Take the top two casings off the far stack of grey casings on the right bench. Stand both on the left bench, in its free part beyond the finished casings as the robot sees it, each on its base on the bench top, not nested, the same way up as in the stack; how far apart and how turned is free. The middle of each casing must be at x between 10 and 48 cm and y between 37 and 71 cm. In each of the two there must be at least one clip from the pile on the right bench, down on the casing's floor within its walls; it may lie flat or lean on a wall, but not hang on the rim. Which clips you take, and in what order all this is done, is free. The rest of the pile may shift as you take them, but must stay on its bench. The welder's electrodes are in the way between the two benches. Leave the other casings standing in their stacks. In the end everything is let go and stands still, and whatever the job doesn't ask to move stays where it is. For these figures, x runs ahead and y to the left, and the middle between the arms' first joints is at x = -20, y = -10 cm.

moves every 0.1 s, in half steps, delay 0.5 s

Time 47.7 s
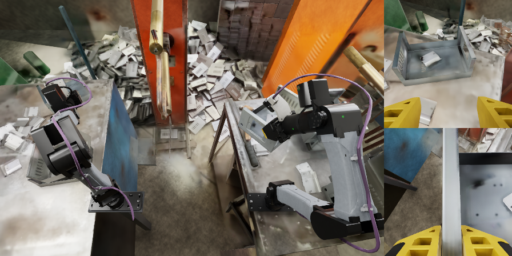C559 R560655339456584532572511568012 L373681401461541582590500543045

R396570510535378529490 L642536408455534488500
R392574528533378533490 L651540395451542491500
R386580547530380535490 L651556383447550495500
R381582556528380540490 L657570376445560497500
R363574555522384542490 L652578367444566501500
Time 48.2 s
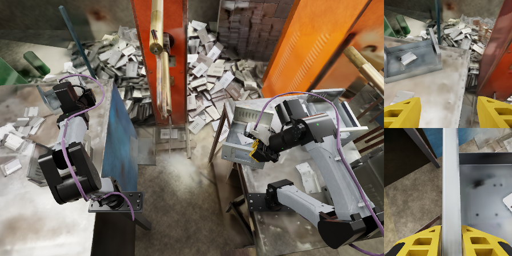C559 R550675325445584497519516597012 L395675394474548584595499530045

R345558555520390544490 L647580361446570505500
R326528549521408546490 L635578362449572509500
R321510535516426543490 L623578364453572511500
R351490514509450535490 L593568383459558512500
R384478501503468528490 L569558399467546511500
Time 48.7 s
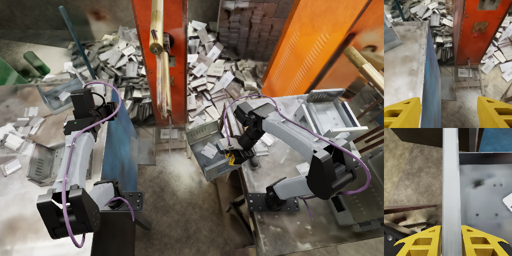C559 R534700330460581457450521584012 L424676377501564577600500498045

R433470490496482520490 L534540432475528510500
R463466488494490517490 L510530457483514508500
R479466486491494515490 L497522472487506507500
R483466486491494513490 L496518476489504507500
R483466486491494515490 L496516478489504507500
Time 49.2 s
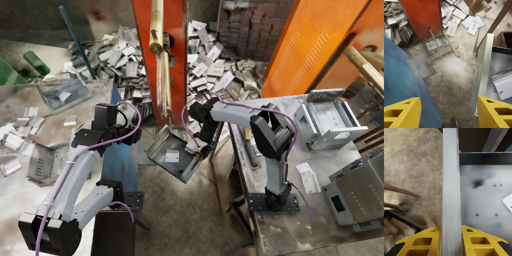C559 R505710338472581448416506554012 L449686356528578556590500456045

R483466486491494515490 L496516480489504507500
R483468488491496515490 L498512482490504505500
R483474488491498513490 L499508488494502505500
R485480487493498511490 L499504494
R489486491495500507490
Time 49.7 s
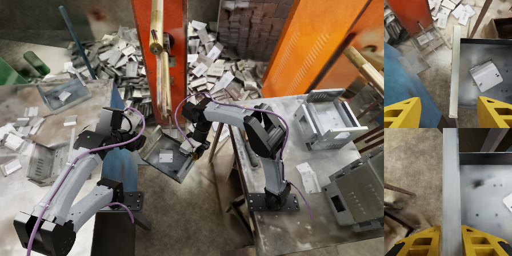C559 R503710338473581448415505552012 L451688353529581552588500452045

R493492495 L496500502
R498494496 L496498504
L496498504
L496498504
L498498504
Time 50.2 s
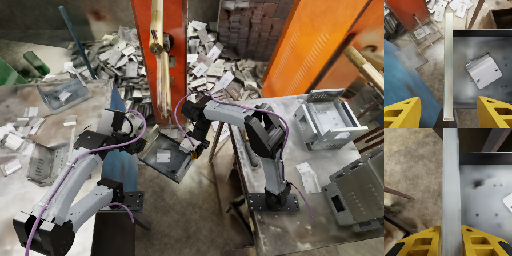C559 R501707337470578445414502550012 L451689350529583548586499450045

L498498504
L498498504
hold
hold
L505526508502502498500
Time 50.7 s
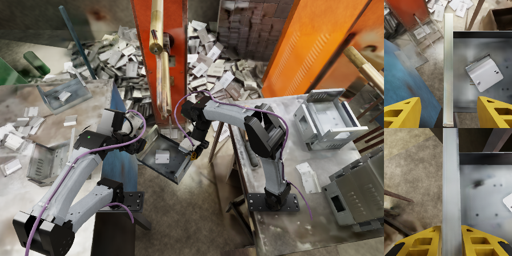C559 R501706337469577444414502550012 L451689350528583548587499450045

L509554511
L511580515502504496500
L516584523504504496500
L515562529509504493500
L517546529511504493500
L514520525513504493500
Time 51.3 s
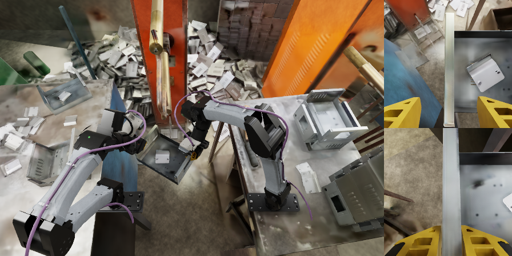C559 R501706337469577444414502550012 L451693350528584547587499450045

L516502521513504493500
L514494519511504493500
L511498513507504493500
L509500507506502495500
L511502505504504496500
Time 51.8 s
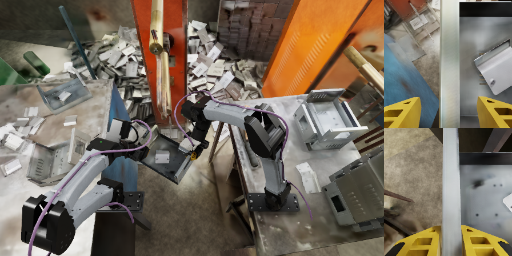C559 R501706337469577444414502550012 L451708350527586544586499450045

L508502503502504496460
L506500503502502496460
L506500499500502496476
L504500500500500498489
L504500500500500498489
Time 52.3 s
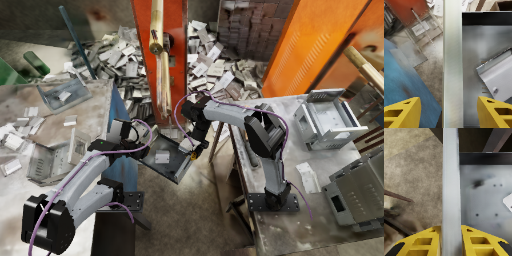C559 R501706337469577444414502551012 L451707352528584547586500450045

L502500500500500498489
hold
hold
hold
hold
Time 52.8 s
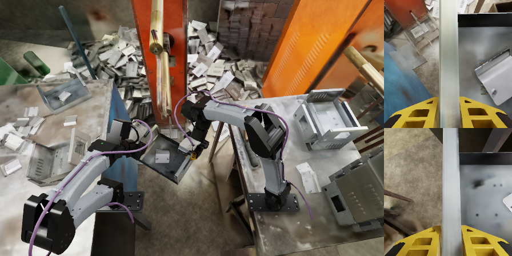C559 R501706337469577445414502551012 L452707353529583547586499448012

R500500500500498502539
R500500500500498502539
R502504500500500498527
R510526503499500488500 L505482510506500495490
R513536505498500484500 L508476515508500495490
R513536505498500484500 L507476513508500495490
R513534505498500484500 L507478513508500495490
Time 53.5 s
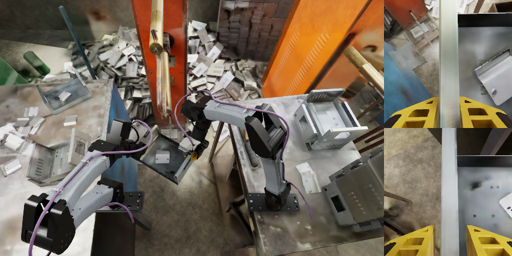C559 R499703337464576445414496550049 L452710351529584545585499448012

R513504505499500486500 L507478513508500495490
R510464503501500490500 L507478513508500495490
R523424506499508494500 L507478513508500495490
R541404506497516494500 L505482512506500495490
R592422517497540494500 L505488508
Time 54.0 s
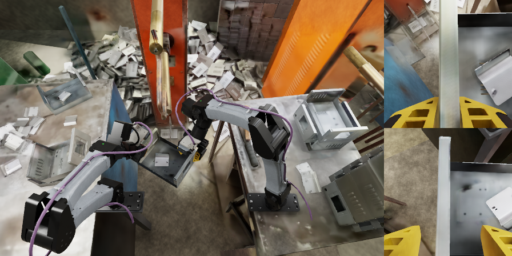C559 R499704337465575444414497550050 L451710351528585544585498448012

R630436534500560496500 L504494504
R649460542498572496500 L485510485502486498490
R633480545500572498500 L465522469502474498490
R596494537500556500500 L426548443500448500490
R571498527500544500500 L392584418490426503490
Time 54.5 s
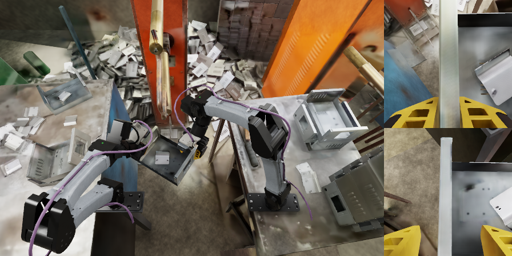C559 R502696338465577446415499553050 L452708352529584546585499448012

R538496516502526502500 L365596417478404506490
R519496506502516502500 L356592427473392509490
R506494499502508502500 L364560465475388506490
R506494497502508502500 L373538492476386506490
R506492497502508502500 L390506529483394508490
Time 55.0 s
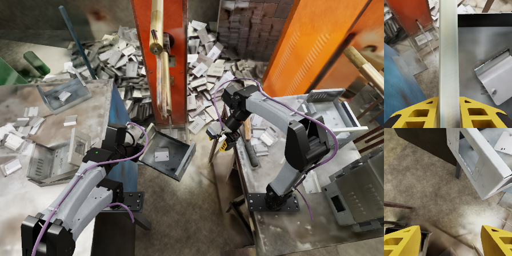C559 R528691346448577463444502583050 L447706349527576559592497462012

R506492497502506502500 L404472564491400509490
R504492500502506502500 L422436592509416513490
R502496502 L434418609524428516490
L438418608524434518490
L439426600516434517490
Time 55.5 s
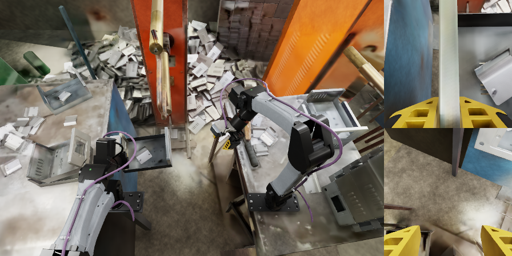C559 R530692347446577465447501585050 L428715342494584555598495517012

L432430603508426517490
L426430604504418520490
L411442595498406522490
L395458576494396523490
L374506528486390525490
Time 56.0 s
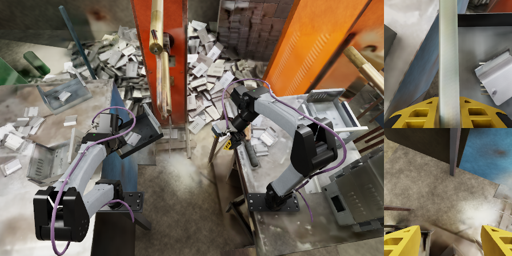C559 R530691347445577468450500586050 L419705360474587542581496559012

L362544487480390526490
L367578451474400527490
L377590435472414527490
L406578439475438529490
L429562449479458530490
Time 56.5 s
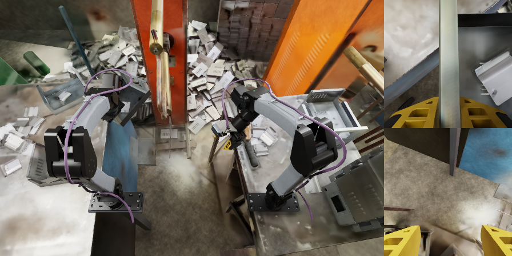C559 R530691347445577468450500587050 L411694388461587530543489590012

L446534459481476532490
L454520464483488534490
L457518466483492534490
L458520462479494534490
L460528456477494532490
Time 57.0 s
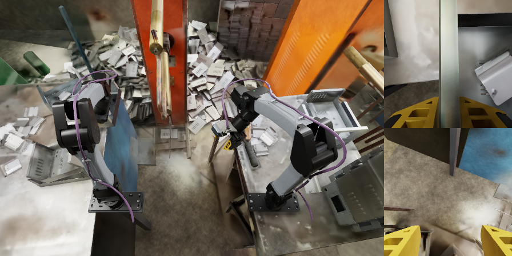C559 R530691347445577468450500587050 L395711385457590501495496600012

L459536450473496533490
L461538446473496533490
L461540446471496533490
L461536448473496533490
L459534450473496533490
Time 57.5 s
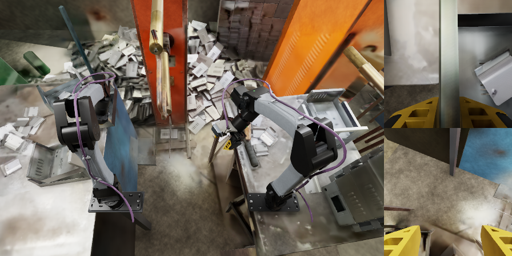C559 R530691347445577468450500587050 L394713388456590504491492599012

L459530448473496533490
L461528448473496533490
L461528446473496533490
L461530446473496533490
L461530446473496531490
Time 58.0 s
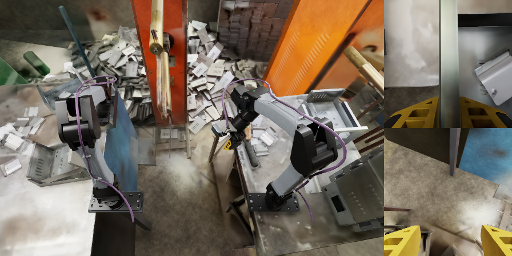C559 R530691347445577468450500587050 L394717388457590503491492599012

L462530443473496531490
L463530445473496531490
L463530445473496531490
L465528445473496529490
L465528445473496529490
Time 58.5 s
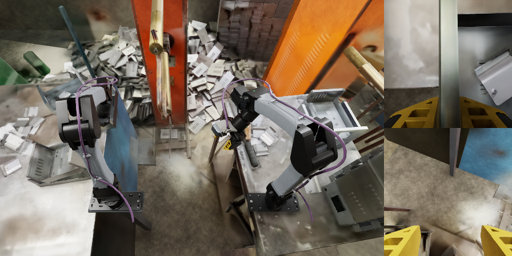C559 R530691347445577468450500587050 L394718388456590503491492599012

L465526447472496527490
L465522447474496525490
L465516449476494520490
L500500500500500500490
L500500500
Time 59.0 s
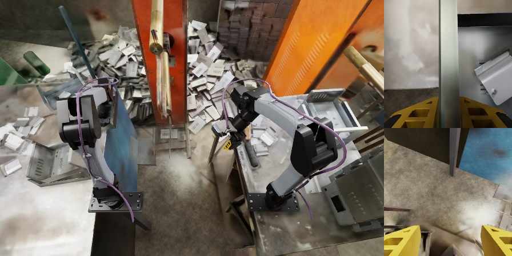C559 R530691347445577468450500587050 L395719388453588504492492599012

L500488500
L500488500
L493476491494498499490
L488464481488498497490
L479464468482496498490
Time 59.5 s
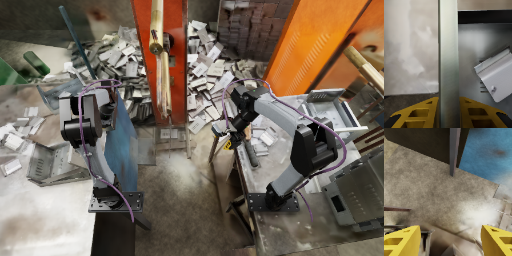C559 R530691347445577468450500587050 L394720387450586503493493599012

L470464457476496498490
L474470456476498502490
L481472466480502504490
L490474477484504506490
L492478483486504505490
L492480483488504505490
L492482483486504505490
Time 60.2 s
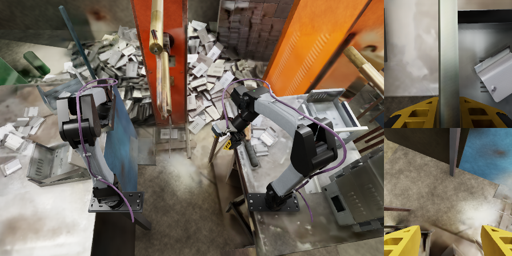C559 R530691347445577468450500587050 L391720385453588498489497599012

L492486483486504505490
L492488483488504505490
L492490483488504505490
L492492483486504505490
L492494481486504505490
L492494479486504505490
L492494481486504505490
L492494479486504505490
L492494481486504505490
L492494481486504505490
L492494481486502505490
L492494485488502505490
L492494485490500505490
L495492486494500505490
L495490488
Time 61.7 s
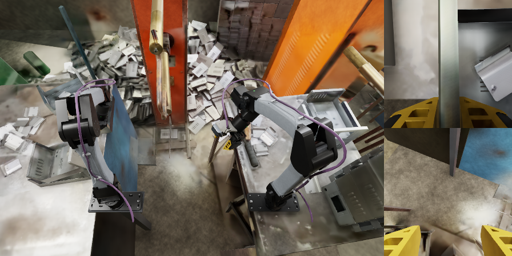C559 R530691347445577468450500587050 L391720384453588496490499599012

L495492488
L495492488
L497492492
L500494496
L502494500
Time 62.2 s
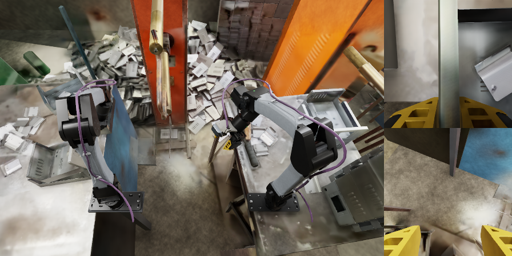C559 R530691347445577468450500587050 L391720384452588495491501600012

L502494502
L504496504
L504496504
L502496502
L502496502
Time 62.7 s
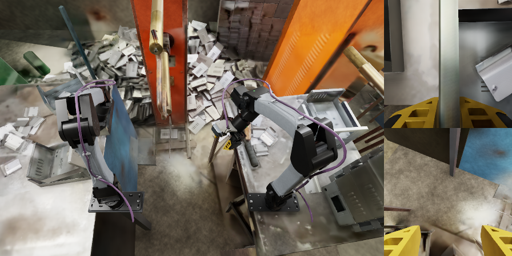C559 R530691347445577468450500587050 L390720382451587492491503599012

L502496502
L502496502
L502496502
L502496502
L502496502502500500535
L502496502500500500535
L502496502502500498524
L506502503
L506504503
L508506503
L508506503
L508476503
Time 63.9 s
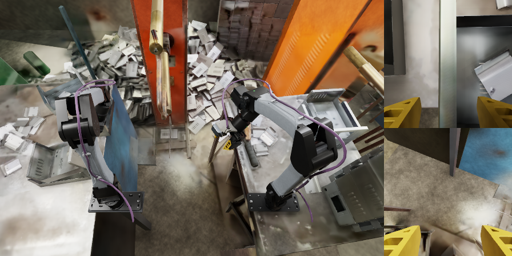C559 R530691347445577468450500587050 L389719382449586492490503599045

L506446503
L509408507
L511380513
L525364508
L538362498
L543386492493500495500
L541412486491500495500
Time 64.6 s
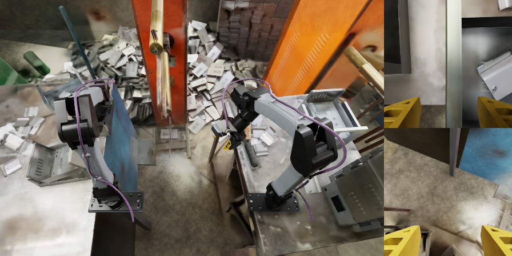C559 R530691347445577468450500587050 L389715381450586491490504599045

L526454481489498495500
L516480482489498495500
L511496491494498497500
L510500499
L509500505
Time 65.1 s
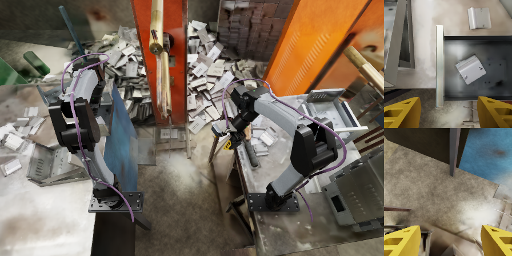C559 R530691347445577468450500587050 L393687385449586496491499600045

L509500507
L507500507
L505502508
L502504504
L500506504
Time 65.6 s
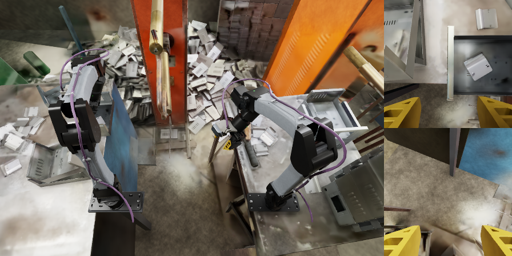C559 R530691347445577468450500587050 L394685382450586492489503599045

L500508502
L500508502
L500508502
L500508502
L500506502
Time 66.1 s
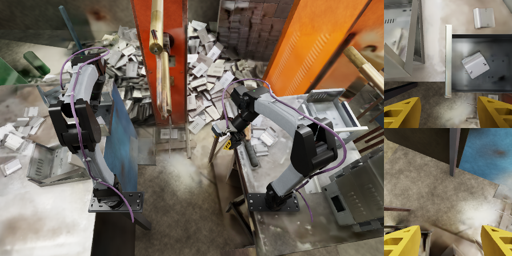C559 R530691347445577468450500587050 L395684383451587493489502599045

L500504500
hold
hold
hold
hold
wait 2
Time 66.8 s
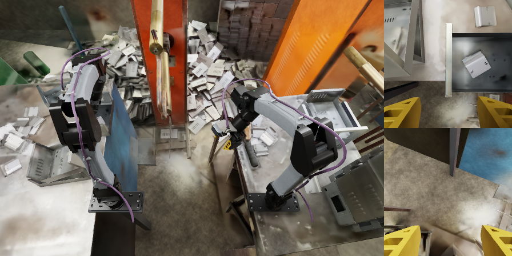C559 R530691347445577468450500587050 L395684383451587492489503599045

hold
hold
hold
hold
hold
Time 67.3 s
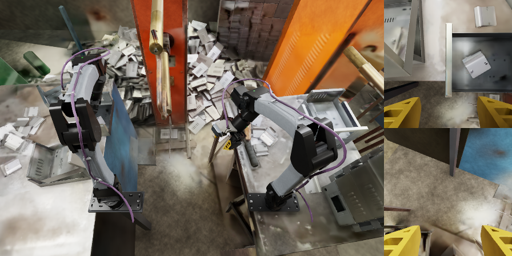C559 R530691347445577468450500587050 L395685383451587492489503599045

done
